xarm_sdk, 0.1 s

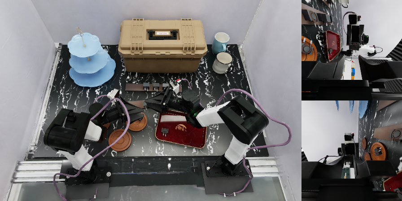R 277 33 149, 43 90 -9, -2 -9 -100, 31. L 235 76 141, 36 -93 -1, 3 0 100, 49. Camera -164 50 946, 49 -3 -87, -5 -100 0
right.set_servo_cartesian([276.7, 33.4, 149.0, -95.3, -1.3, -25.6])
right.set_gripper_position(289)
left.set_servo_cartesian([234.8, 75.8, 140.7, 90.8, 1.7, 20.9])
left.set_gripper_position(456)

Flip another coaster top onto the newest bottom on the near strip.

right.set_servo_cartesian([283.3, 30.2, 135.8, -108.7, -8.5, -24.2])
right.set_gripper_position(187)
left.set_servo_cartesian([234.8, 75.8, 140.7, 90.8, 1.9, 20.9])
left.set_gripper_position(459)
